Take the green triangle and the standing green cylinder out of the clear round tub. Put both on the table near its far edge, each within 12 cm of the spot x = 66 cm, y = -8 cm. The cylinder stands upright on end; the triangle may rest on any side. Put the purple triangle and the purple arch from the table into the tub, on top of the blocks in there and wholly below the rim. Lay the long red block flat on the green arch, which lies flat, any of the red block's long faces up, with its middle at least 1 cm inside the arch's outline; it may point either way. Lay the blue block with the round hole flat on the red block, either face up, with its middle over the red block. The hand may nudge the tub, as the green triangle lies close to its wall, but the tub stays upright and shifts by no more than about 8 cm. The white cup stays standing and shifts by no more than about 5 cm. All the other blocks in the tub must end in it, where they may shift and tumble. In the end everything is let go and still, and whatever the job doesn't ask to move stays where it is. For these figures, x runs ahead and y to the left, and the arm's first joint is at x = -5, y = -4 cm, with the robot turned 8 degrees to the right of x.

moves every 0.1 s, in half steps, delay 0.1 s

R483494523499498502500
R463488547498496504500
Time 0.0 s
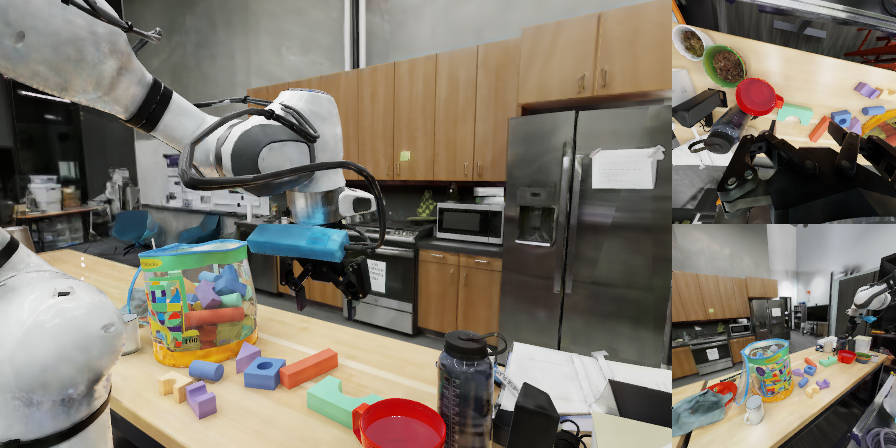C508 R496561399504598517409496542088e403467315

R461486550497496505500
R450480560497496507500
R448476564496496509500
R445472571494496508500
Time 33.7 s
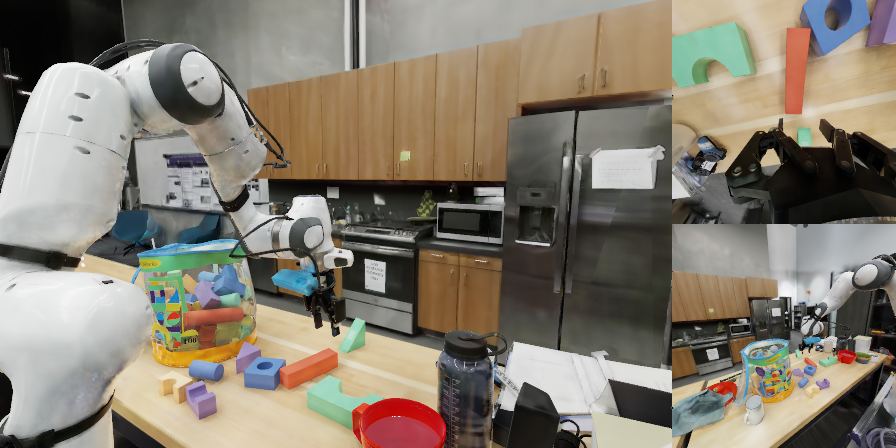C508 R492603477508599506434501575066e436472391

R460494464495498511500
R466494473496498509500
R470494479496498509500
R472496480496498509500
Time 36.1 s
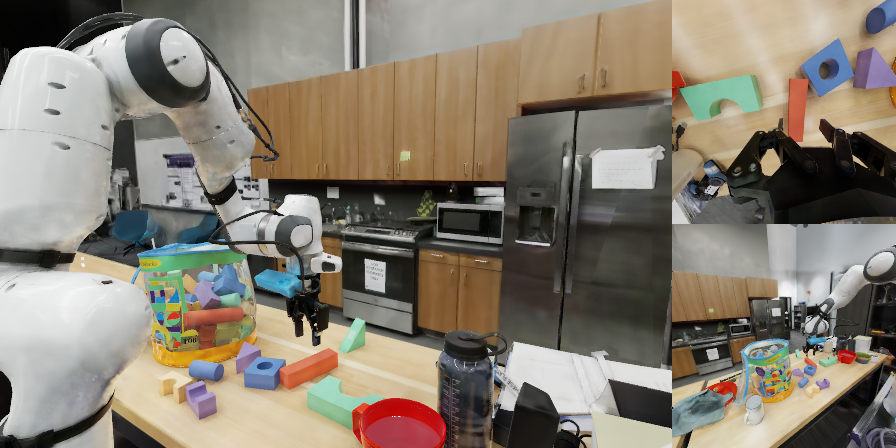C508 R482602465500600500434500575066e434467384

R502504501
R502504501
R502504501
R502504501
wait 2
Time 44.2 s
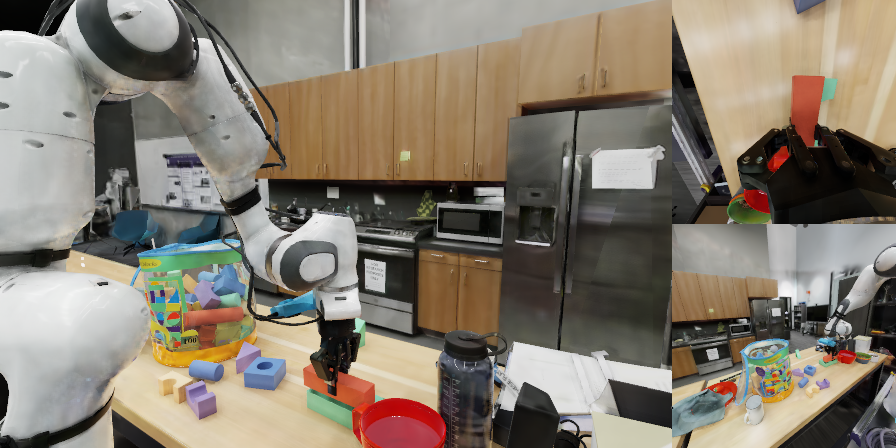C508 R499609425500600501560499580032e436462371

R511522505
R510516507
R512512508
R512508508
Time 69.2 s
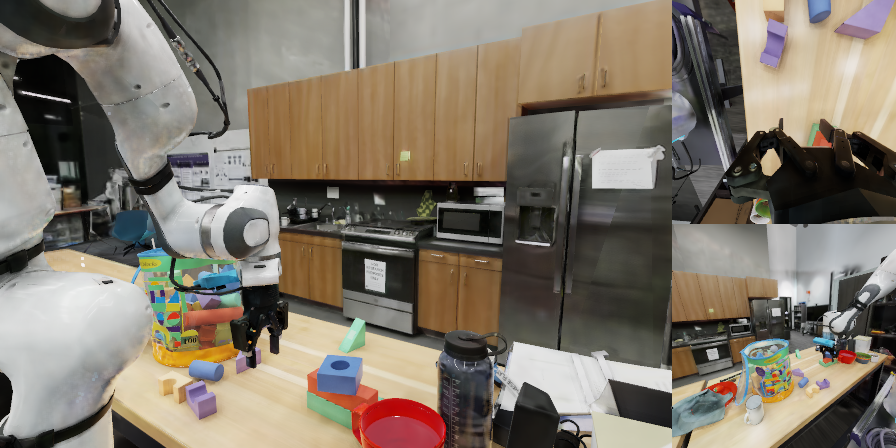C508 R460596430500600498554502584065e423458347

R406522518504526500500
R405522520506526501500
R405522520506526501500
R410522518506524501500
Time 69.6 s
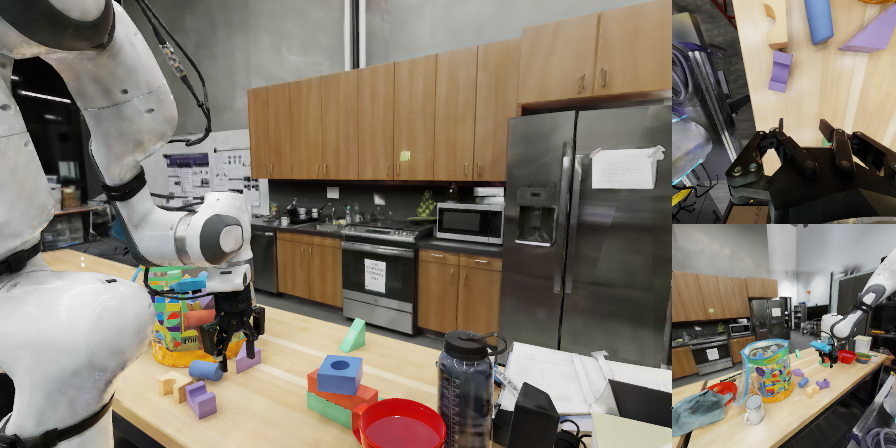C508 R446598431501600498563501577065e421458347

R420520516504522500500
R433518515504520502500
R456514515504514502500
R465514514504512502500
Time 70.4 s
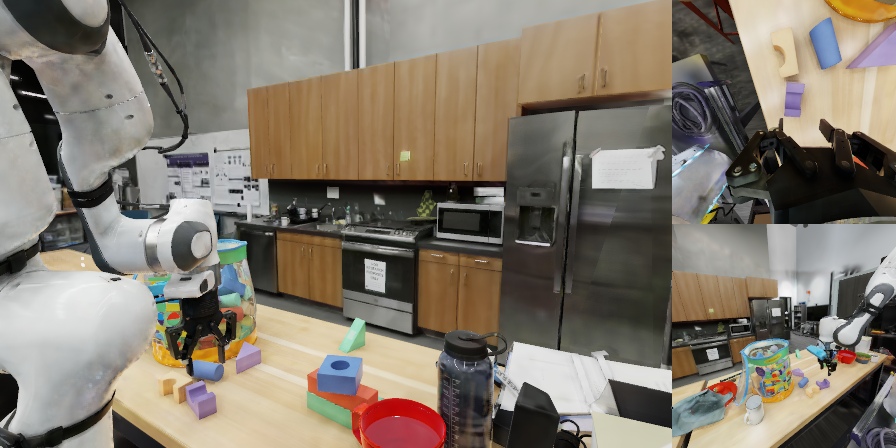C508 R431601433502600499573500568065e419457348

R472516513503508504500
R472516513504508502500
R472516513504508502500
R476514513504506502500
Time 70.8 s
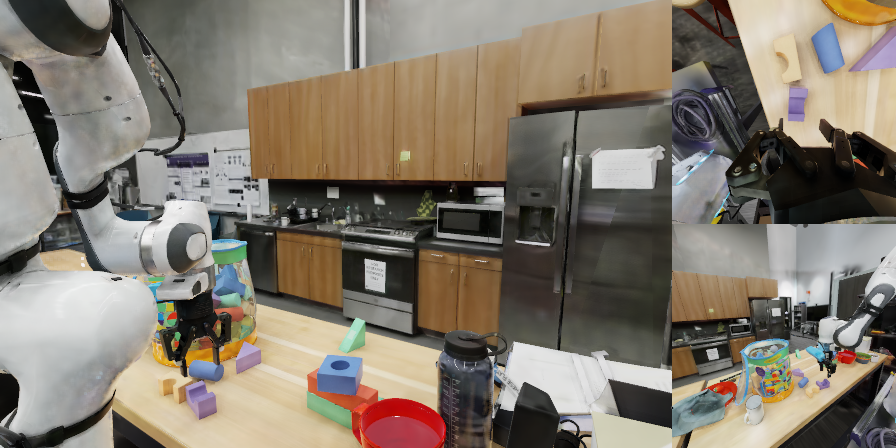C508 R428602433501600499575500566065e418457349

R483512512
R488512512
R490512511
R490512511
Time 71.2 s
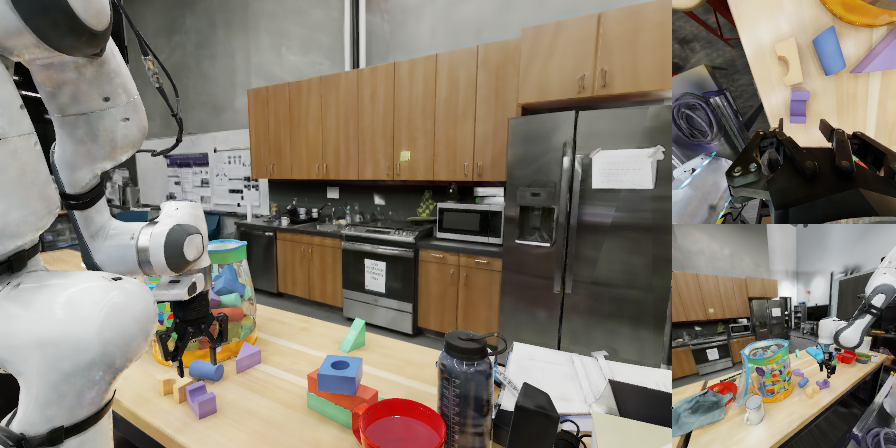C508 R427602433502600499576499565065e418458349

R490512511
R491510509
R496508505
R500504504
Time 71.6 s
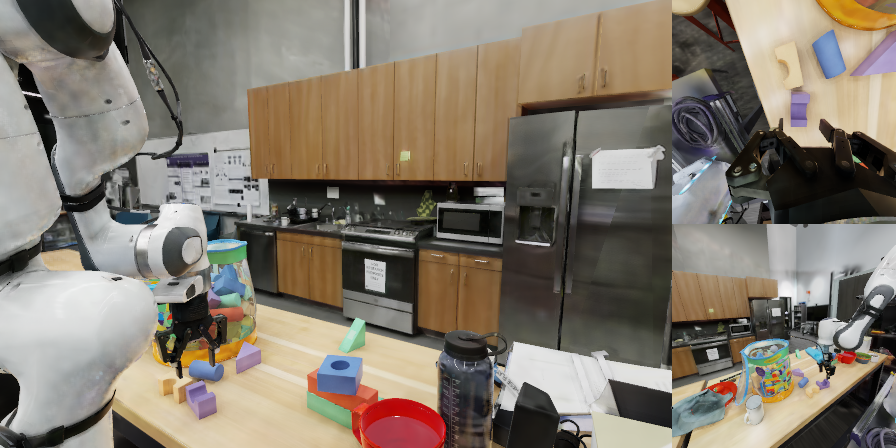C508 R426603434501600500577499564065e418458351

hold
R503498504
R503496504
R504496502
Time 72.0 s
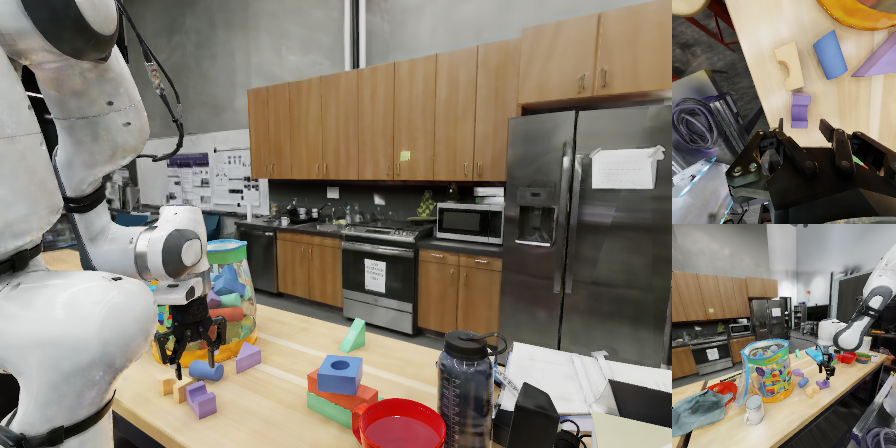C508 R425604435500600500577500564065e418458352

R504496502
hold
hold
hold
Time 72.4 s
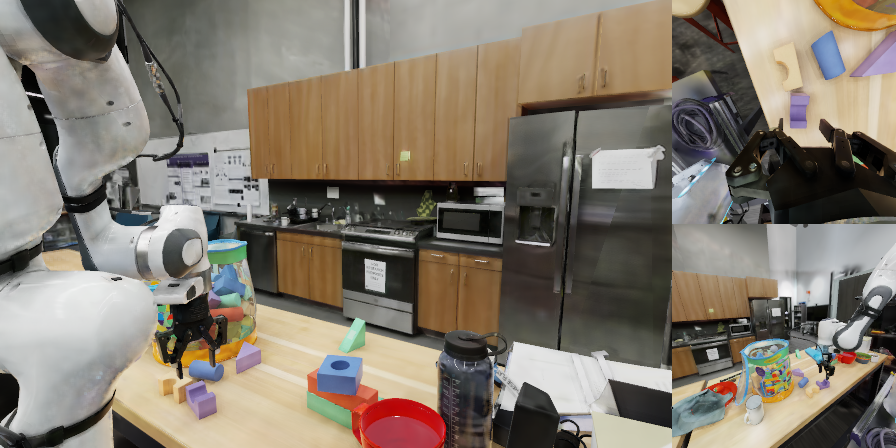C508 R426604435500600501577499564065e418458352

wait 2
R502524501
R503550504
R503550504
R503562504
R503562504
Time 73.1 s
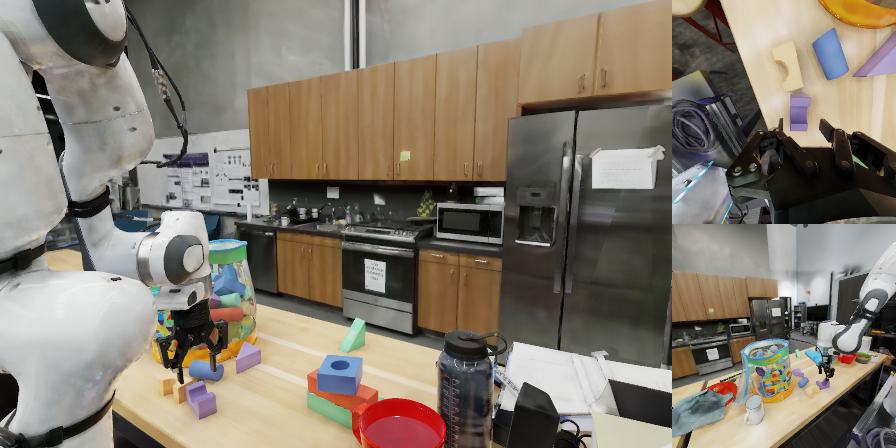C508 R426607435500600500577500563065e419458357

R503560504
R502546505
R504540506
R503534508
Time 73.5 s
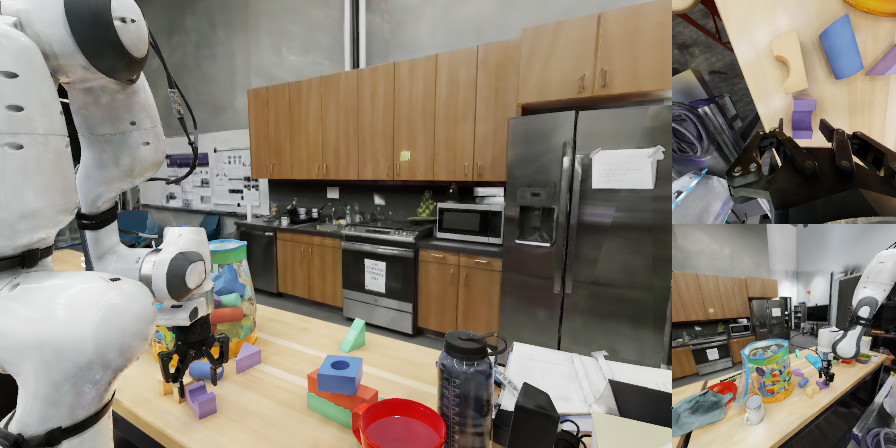C508 R426615435499600500577501563065e420459366

R504532506
R502530505
R502528505
R502528505
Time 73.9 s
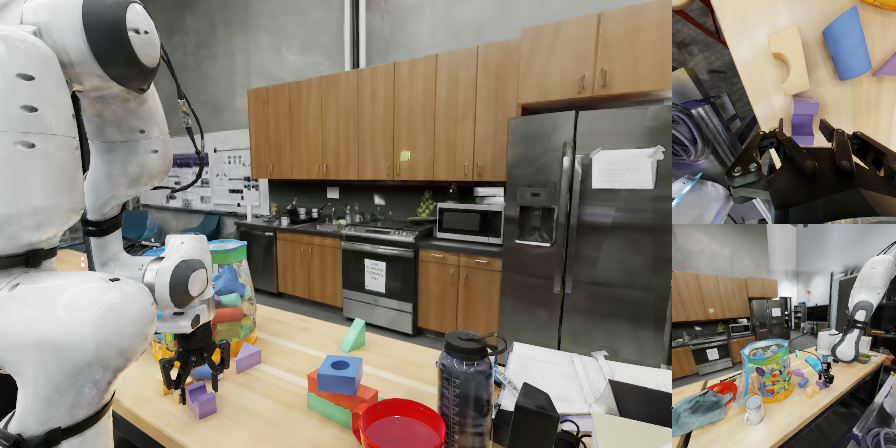C508 R426618435500600500577500564065e421461370

R503528504
R503522504
R503516504
R503510504
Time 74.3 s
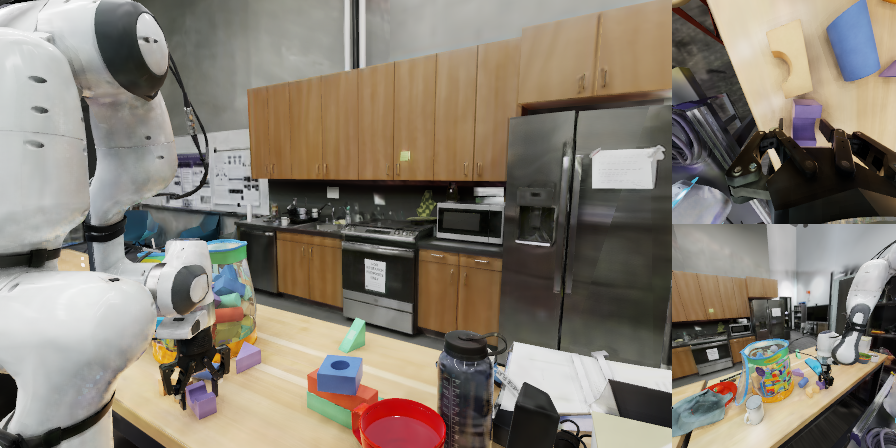C508 R426621435500600500577501564065e422462374

R503508504
R503506504
R504506502
R504504500
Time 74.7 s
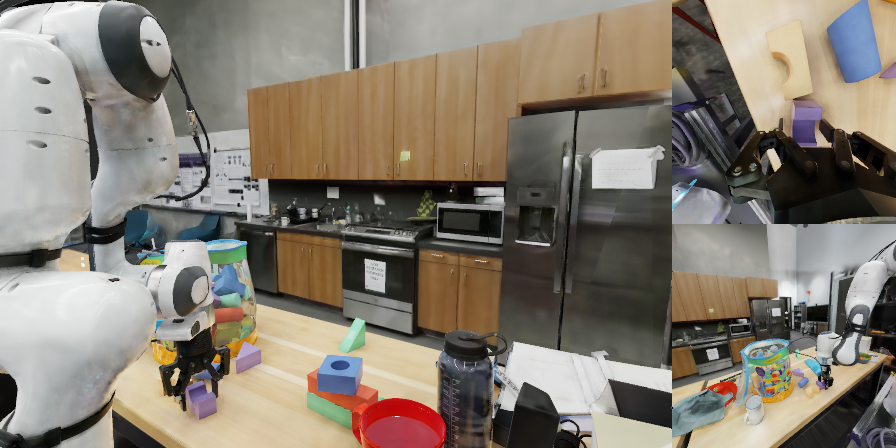C508 R426622436500600500577500564065e422462375

R504502500
hold
hold
hold
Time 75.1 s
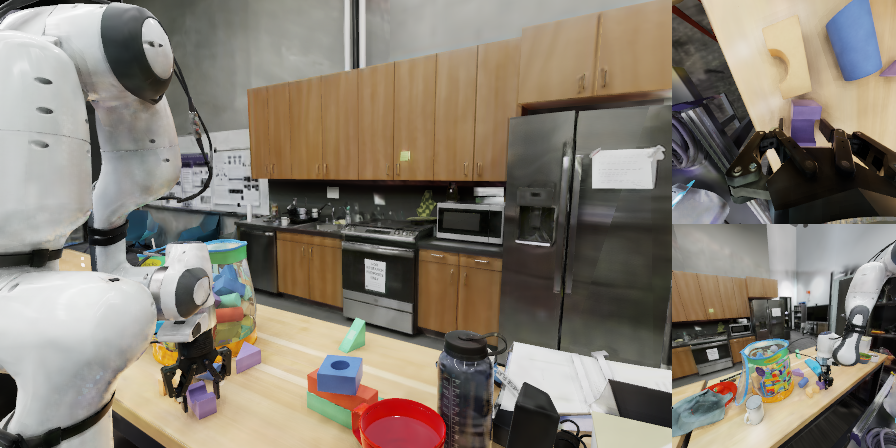C508 R426622436500600500577500564065e423462376

hold
R498500499500500500460
R498500499499500502460
R498500499499500502460
R498500499499500502460
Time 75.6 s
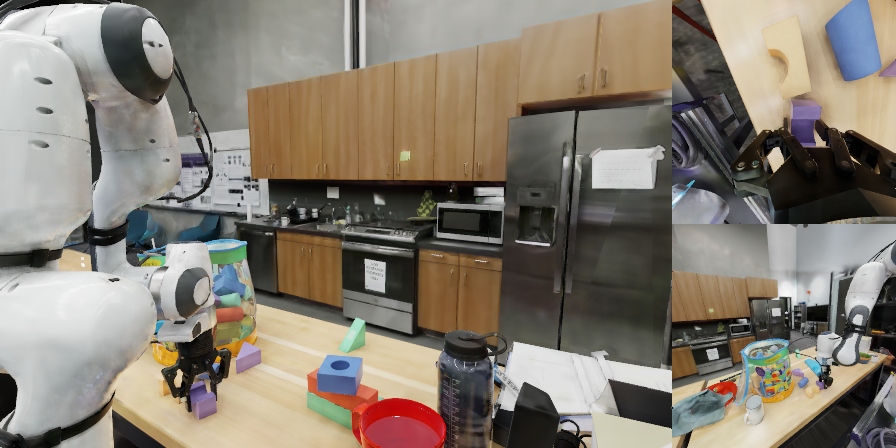C508 R426622436500600500577500564047e423462376

R498500499500500500460
R498500499499500502467
R498500499499500502468
R498500499500500500468
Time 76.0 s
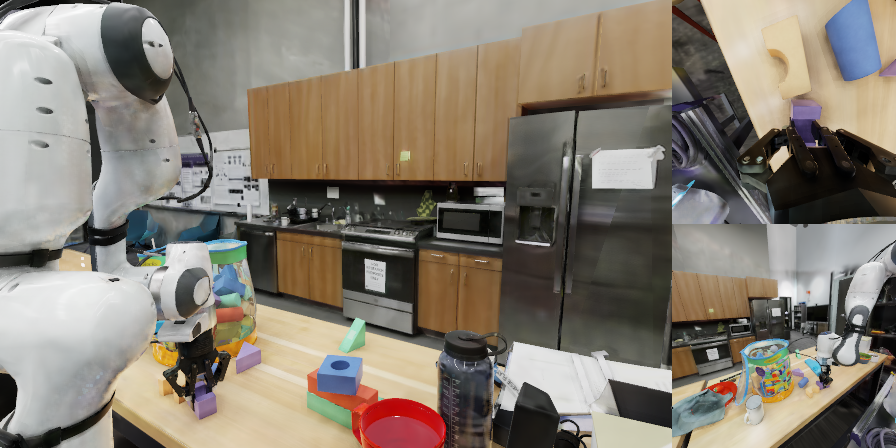C508 R427622436500600500577500564032e423462376

hold
R496500500
hold
hold
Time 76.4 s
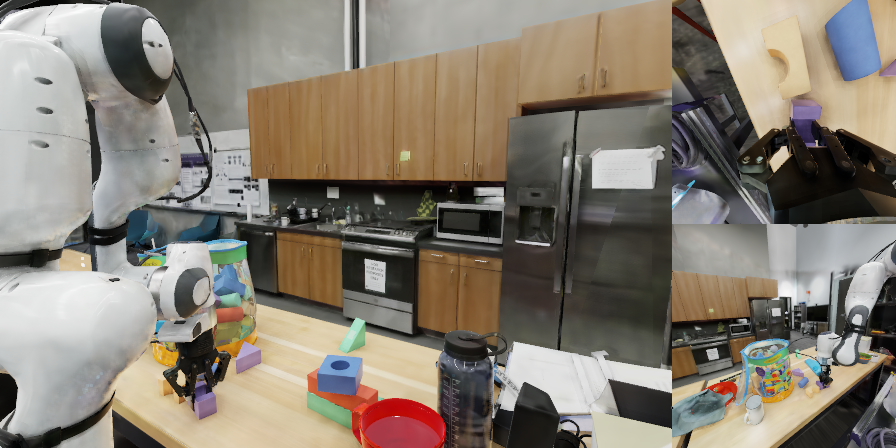C508 R426622436500600500577500564032e423462376

hold
hold
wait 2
R500466500
R501434498
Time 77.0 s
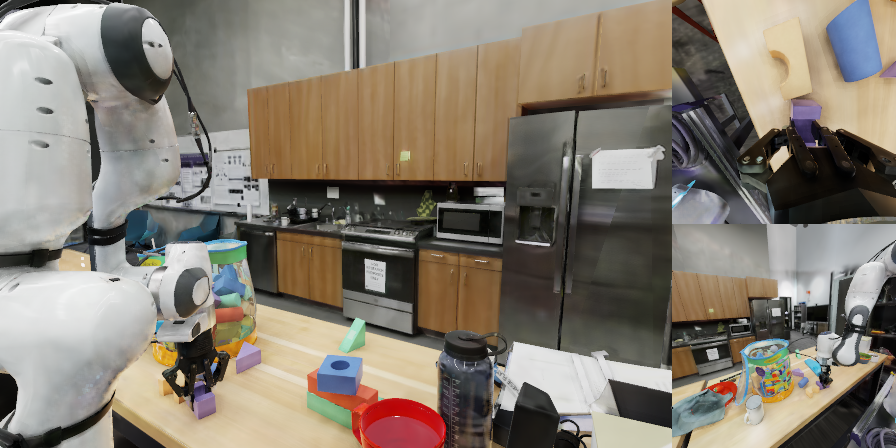C508 R426622436500600500577500564032e422462373

R500386500500498500490
R500348500
R497324507502488501490
R490316511504478502490
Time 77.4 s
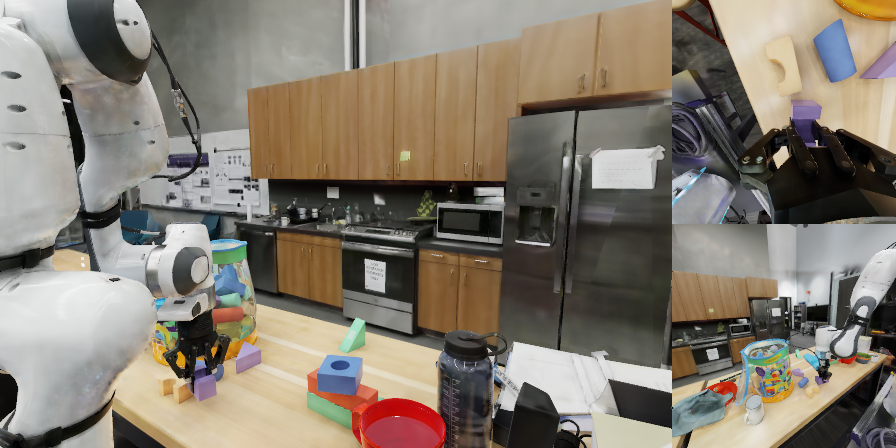C508 R427610437501600498577500564032e420459363

R483326523503466504490
R477340531502456505490
R474360541501448507490
R474374547498446508490
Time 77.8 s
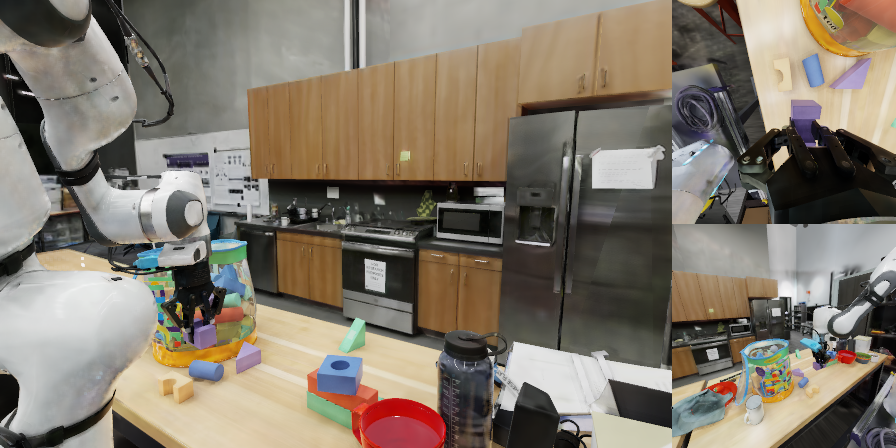C508 R426585442504600500565497576032e416458342

R475386550497444507490
R473390554497444507490
R475390554497442507490
R476390555497442507490
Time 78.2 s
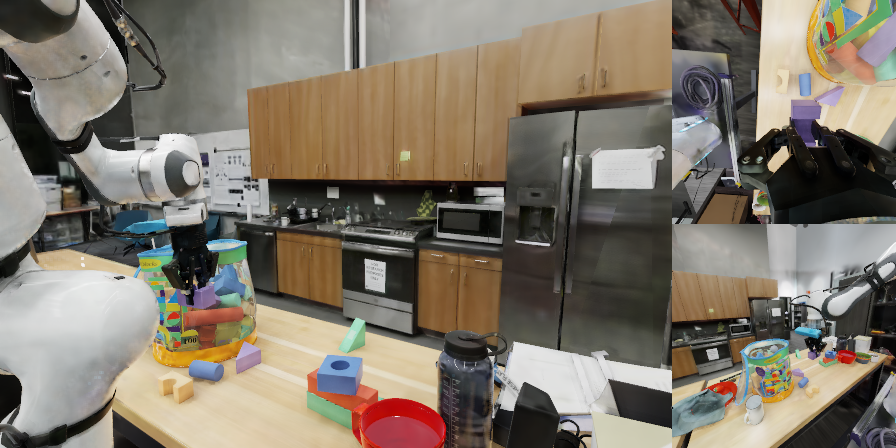C508 R423567450504600501543497590032e417458338

R477394560495442506490
R478400565495440506490
R478414571493440506490
R479424578493440506490
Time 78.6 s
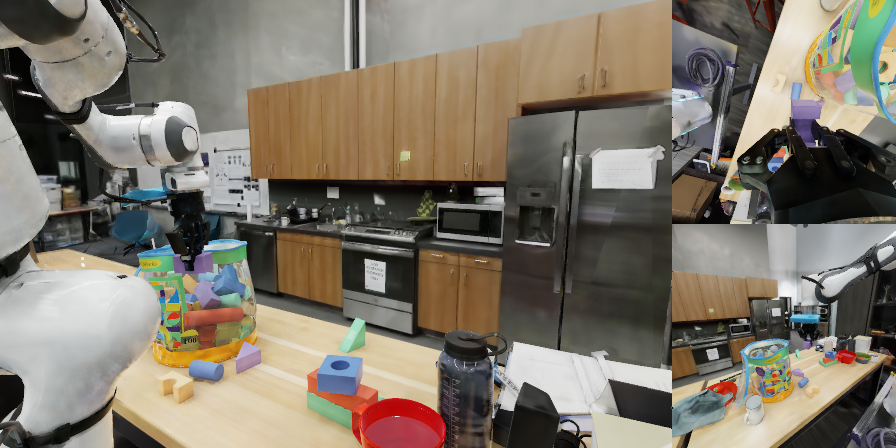C508 R420551458503600502516497599032e418458340

R478438585493442506490
R477448591494442504490
R484466572494456504490
R482474576494456504490
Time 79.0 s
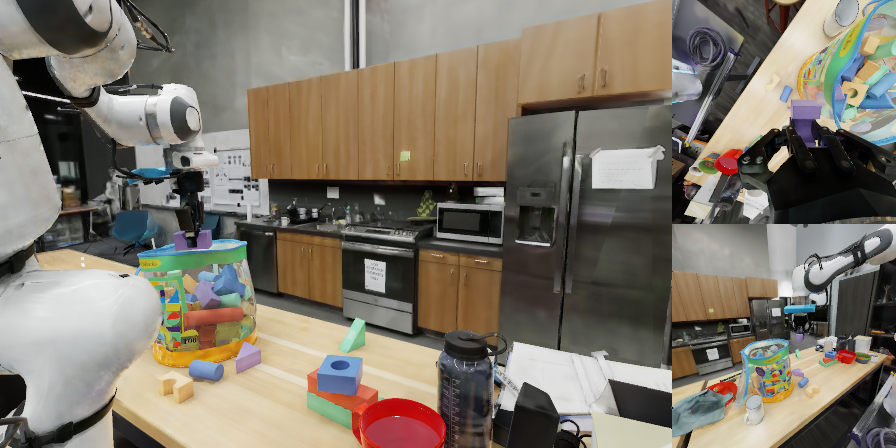C508 R417541470502600503489498599032e418458349

R482478580494454504490
R486482568495460502490
R484486576495460502490
R483490585495456502490
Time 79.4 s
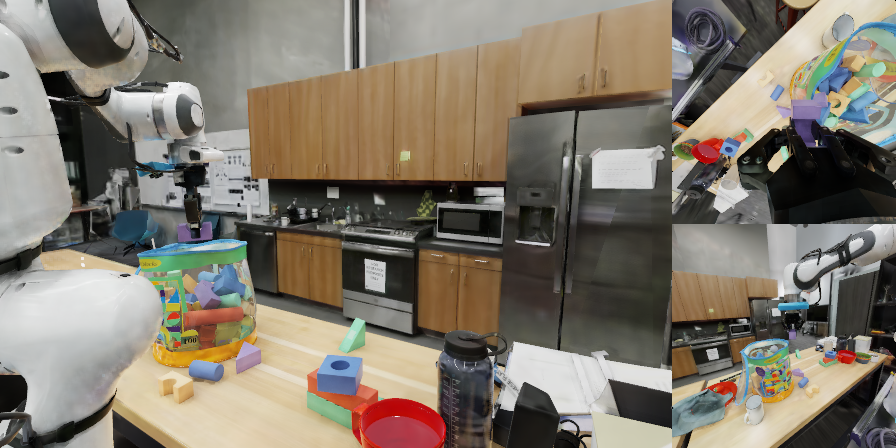C508 R414538480501600502471498596032e419458359

R483492578495460502490
R484494585495458502490
R482498591495456502490
R483496585496458500490
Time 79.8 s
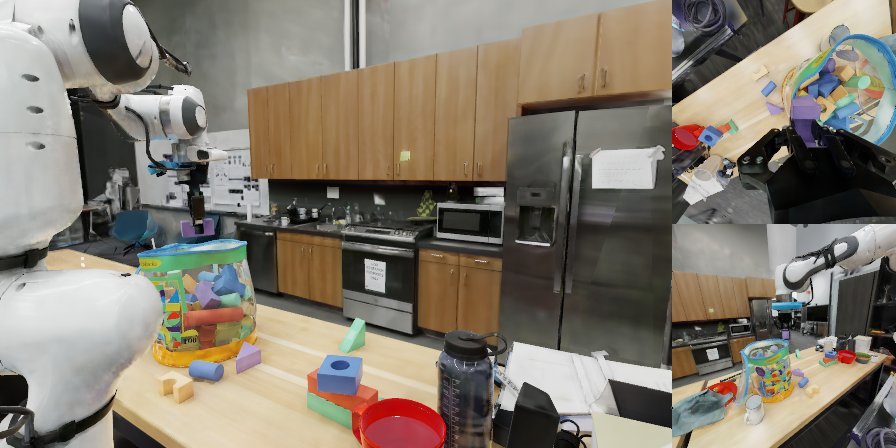C508 R412537491500600502454498589032e418460370

R482498591496458500490
R480498594496454500490
R480496586496458500490
R480502590496454500490
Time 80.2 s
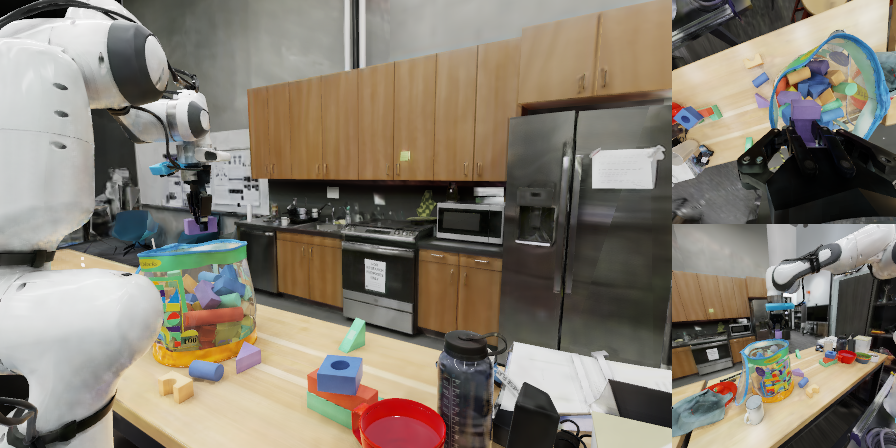C508 R410538503500600501438499578032e418465382

R478508594496450500490
R482508576497460501490
R483522574497456501490
R483532569497450501490
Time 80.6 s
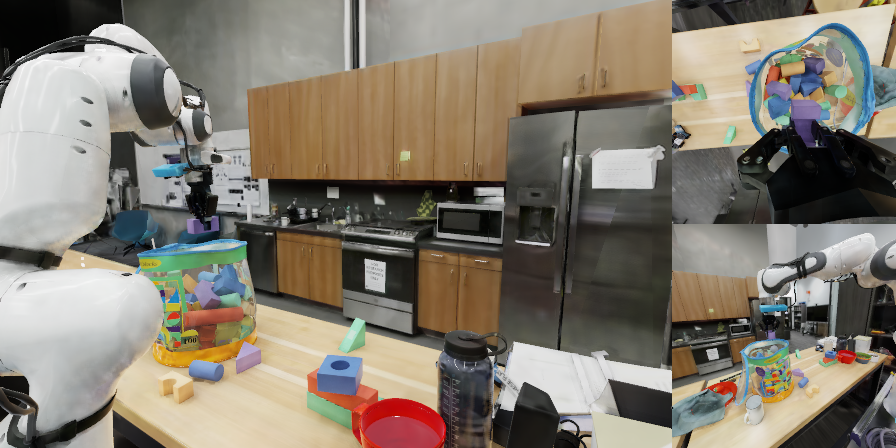C508 R407540515501600501423500563032e417472395

R485548561497444501490
R485564555496442503490
R491576542496444503490
R496580533499446502490
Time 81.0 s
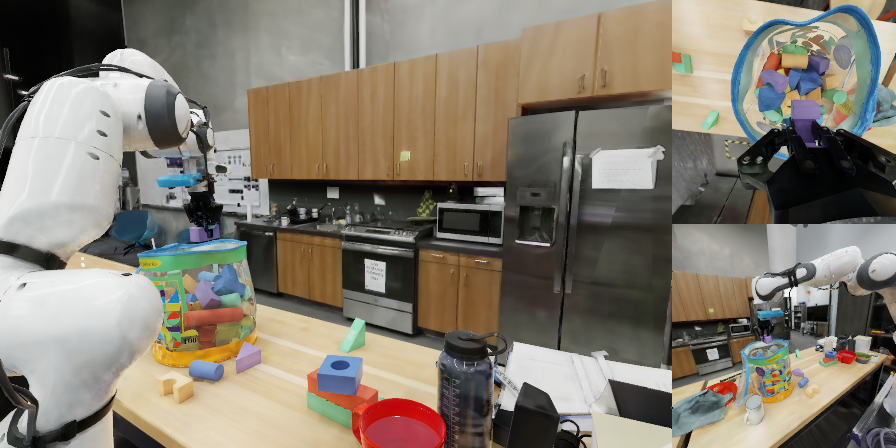C508 R405547521501600499410501544032e417478402

R498582523501450503490
R498582514501450503490
R499584506501452503490
R499584502501452503490
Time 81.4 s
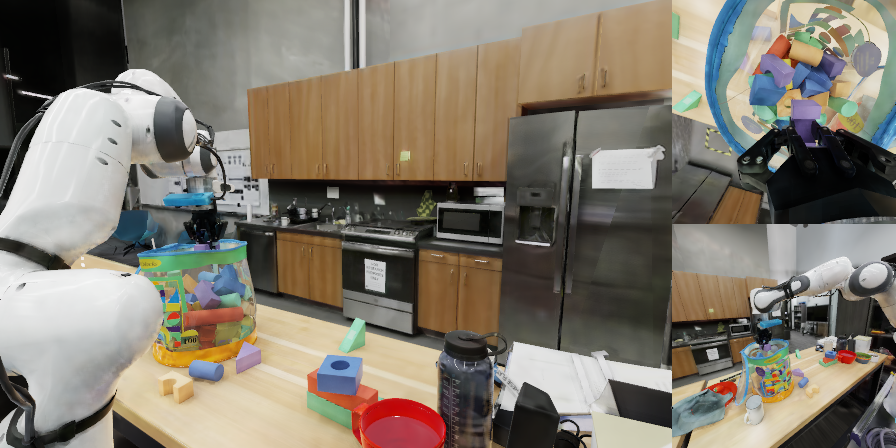C508 R405561525501600499403501523032e417482407

R498558499503464504490
R499552497503468504490
R499544497503470504490
R499544497501470503490
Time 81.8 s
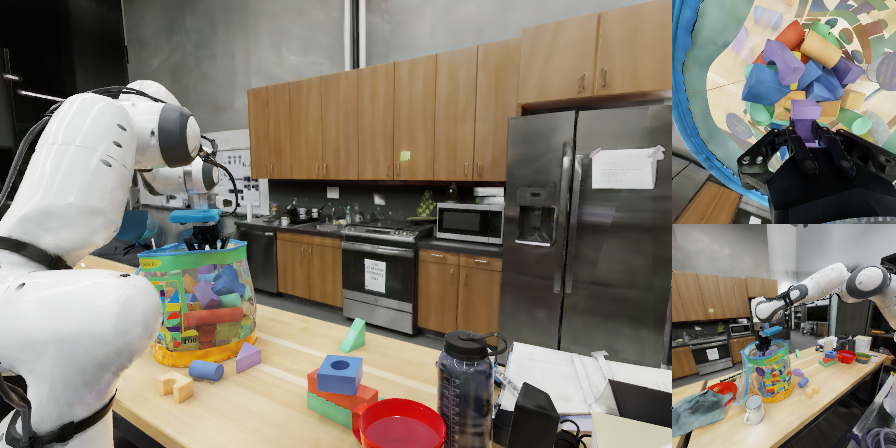C508 R405571525501600499400501507032e417484408

R499536497501476503490
R500532500501478503490
R500526500503480504490
R500524500504482502490
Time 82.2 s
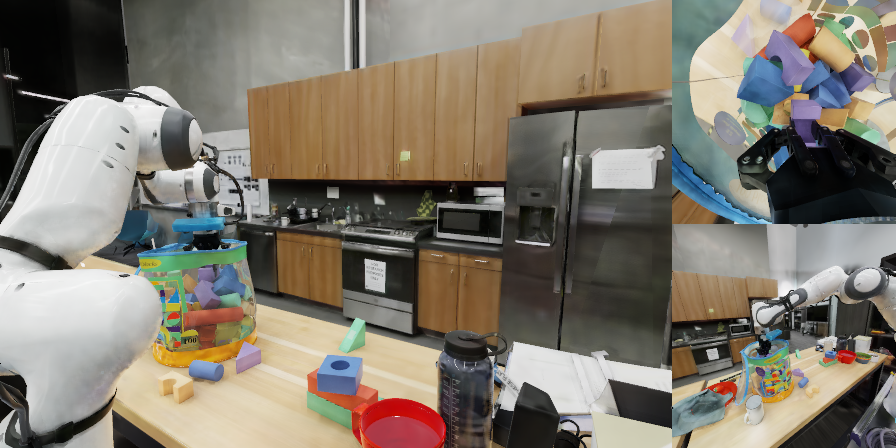C508 R405577525501600498400501497032e418485409

R500522500504484502490
R498522499501484503490
R496526498501484503490
R496530498501484503490
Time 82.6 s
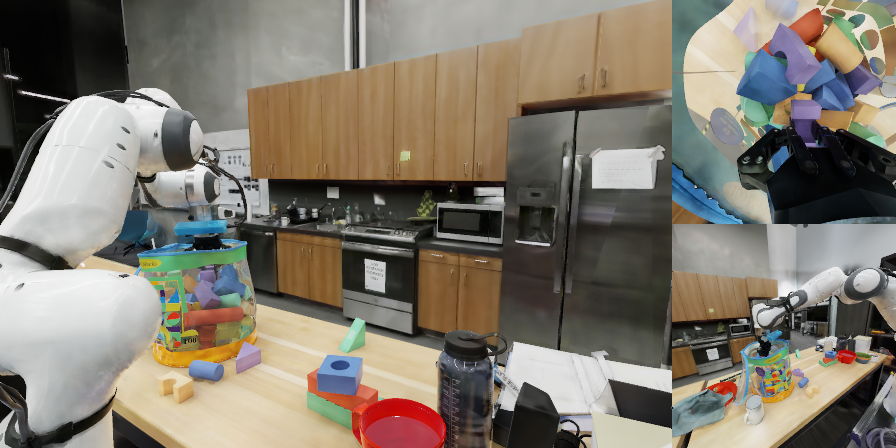C508 R405579525501600499400501492032e418485409

R496530498501486503490
R497528496500488504490
R495528496500492504490
R495528496500492504490
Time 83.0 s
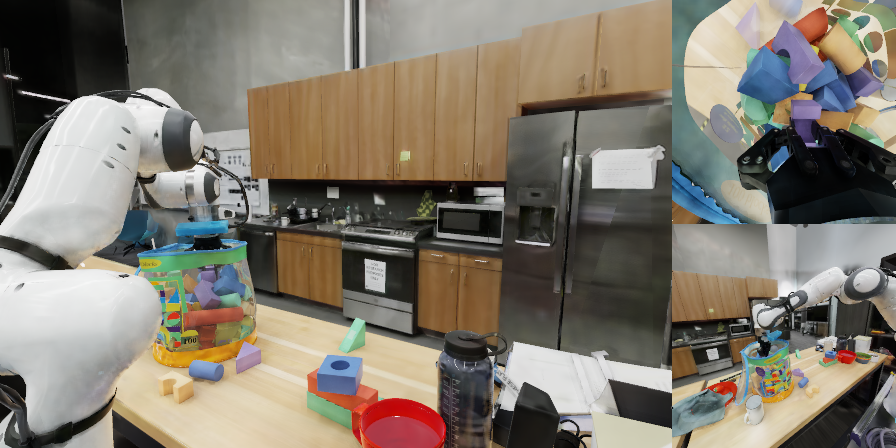C508 R405579525501600500401501489032e418485409

R495528496500492504490
R495528496498492504490
R495528496498494504490
R495528496498494504490
R495528496498494504522
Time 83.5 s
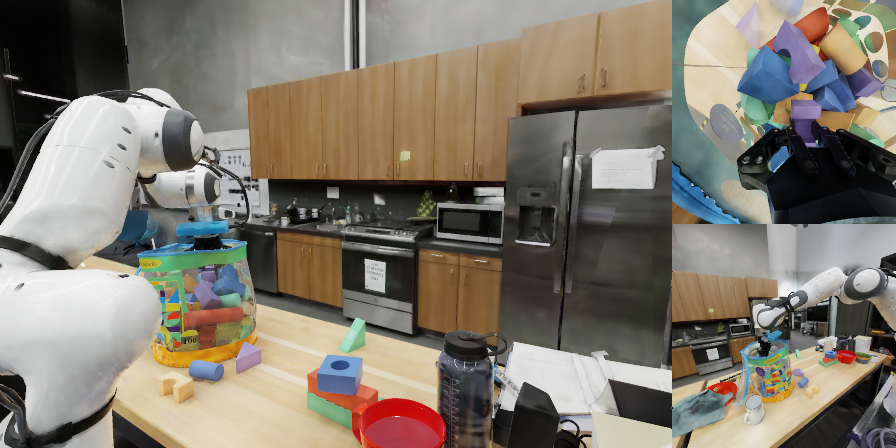C508 R405579525501600500401501488032e418485410

R495526496498494504522
R495526496498494504522
R496520498501494503515
R497508501503494504506
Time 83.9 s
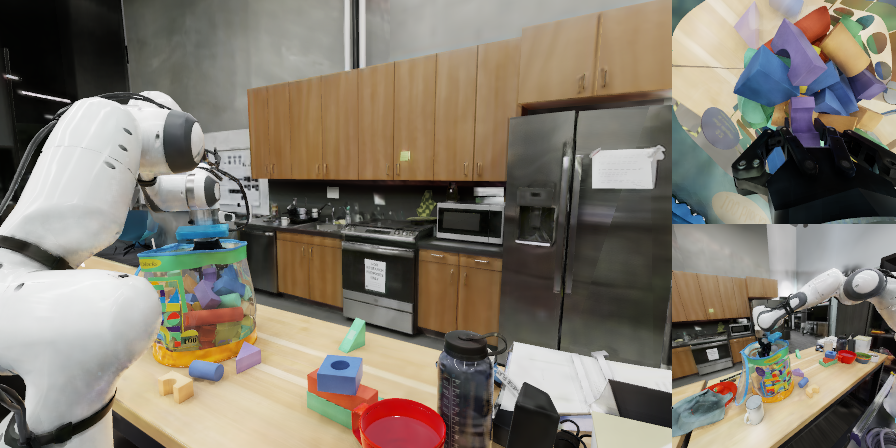C508 R405582525501600498401501487051e419486410

R500494500
R501488498
R499488497
R500490496
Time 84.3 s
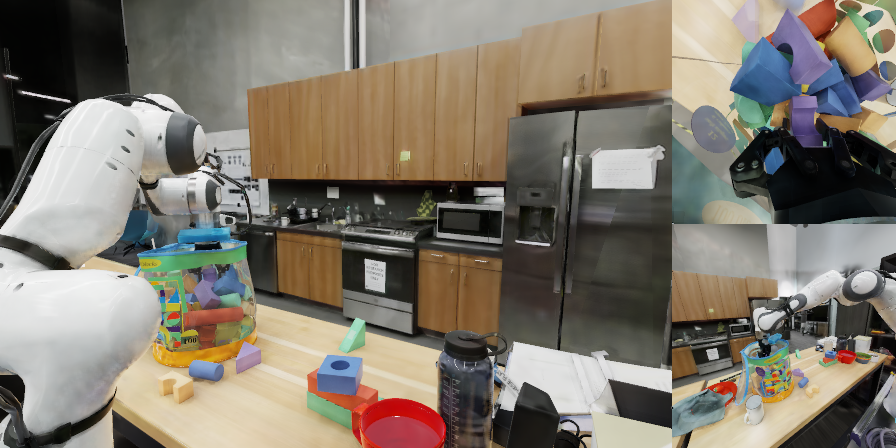C508 R405584525500600500401500485054e419486411

R498492495
R498494495
R498498495
R500500496
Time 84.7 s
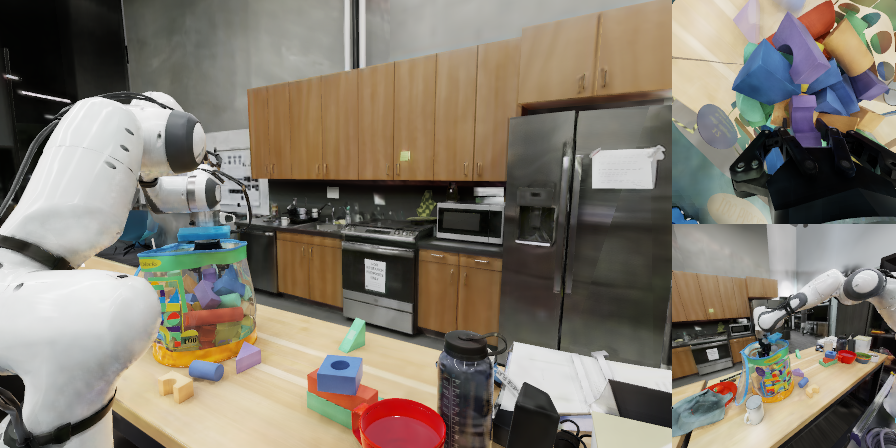C508 R405582525500600500401500485054e419485410

hold
hold
hold
hold
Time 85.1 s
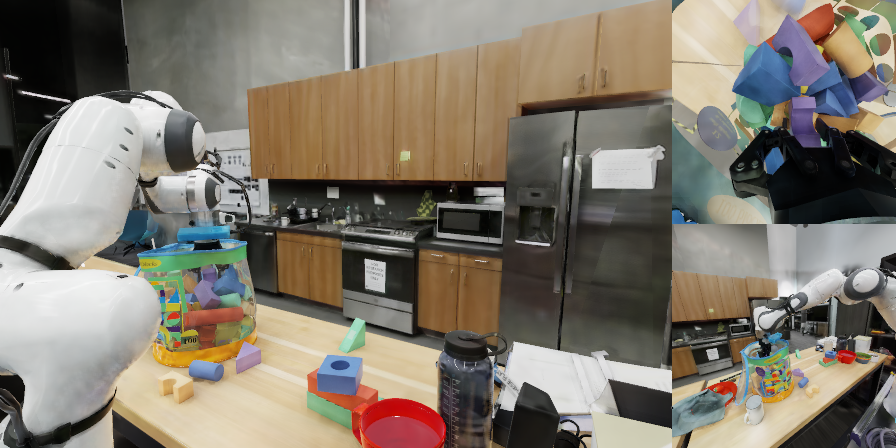C508 R405582525500600500401500485054e419485409

hold
R499472502
R499442502
R492422503504492502500
R484412501505480504500
R471430500507468508500
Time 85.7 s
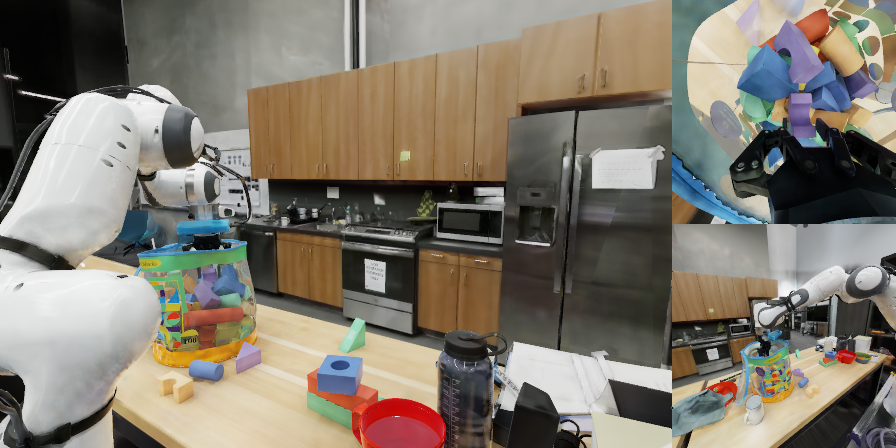C508 R404576525499600502401500483054e419483408

R464452501509460509500
R462476500510454511506
R462492500515452511506
R462500502516452512500
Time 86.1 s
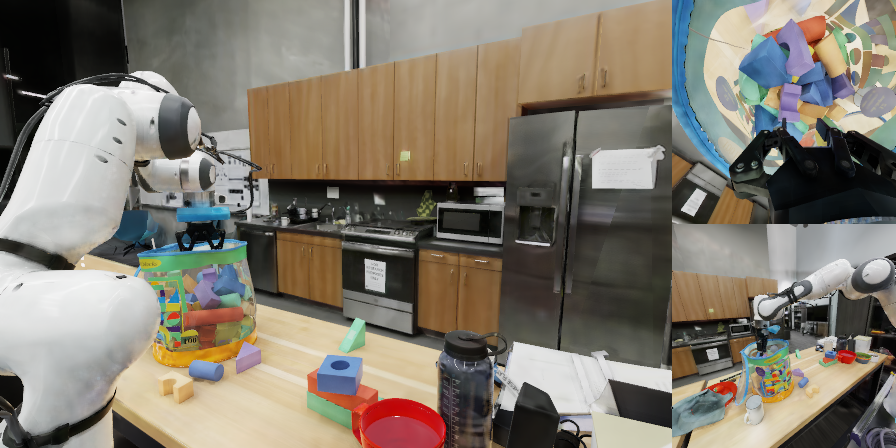C508 R399567526494600507407497464058e419480404

R462500500516452512500
R461498499516450512500
R461494499516450512500
R461492499516450512500
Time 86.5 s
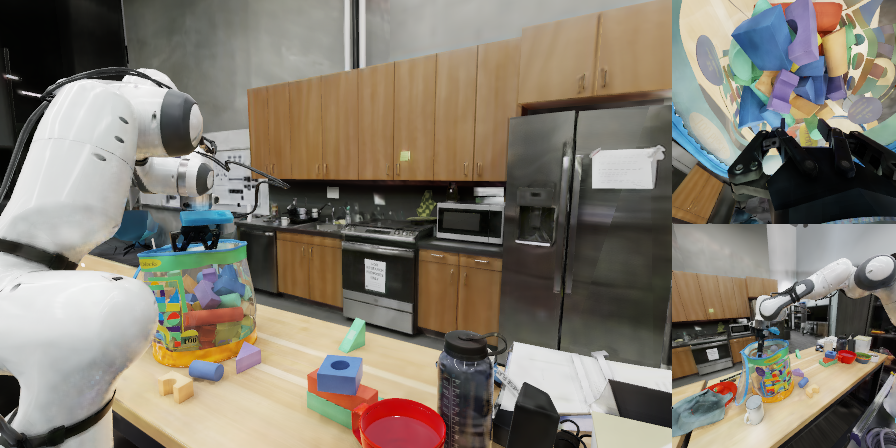C508 R392567527483598513421495439060e421478403

R462492500516452512500
R473494501514466509500
R477496502512470508500
R479496501510472507500
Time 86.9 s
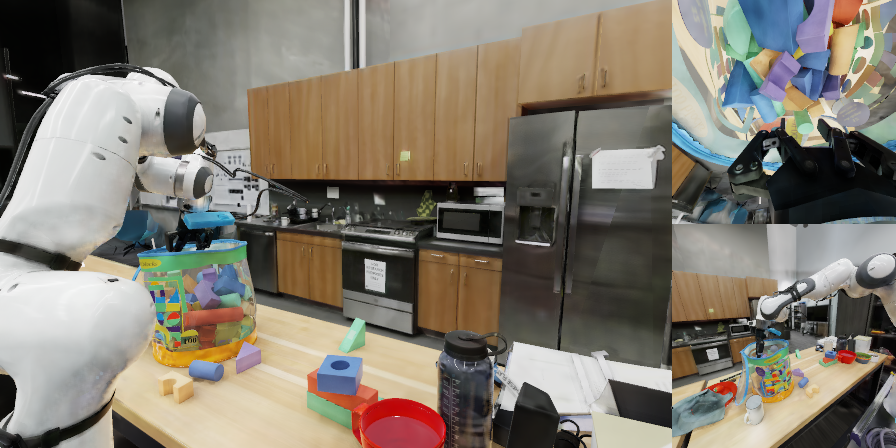C508 R387566527476596515434496425060e423477402

R477496502510472507500
R480496504508476506500
R480496504508478506500
R480496506510478507500
